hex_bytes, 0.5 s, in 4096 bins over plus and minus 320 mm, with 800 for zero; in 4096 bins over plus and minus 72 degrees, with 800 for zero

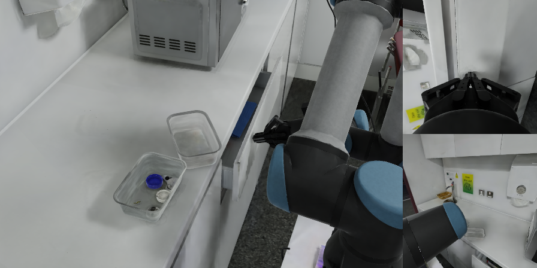R 172 873 1042, -86 42 30, 40 91 -13, 1. Camera 786, 0 64 77, 100 0 0

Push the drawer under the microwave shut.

8007AB8CC8357FA7FBFFC
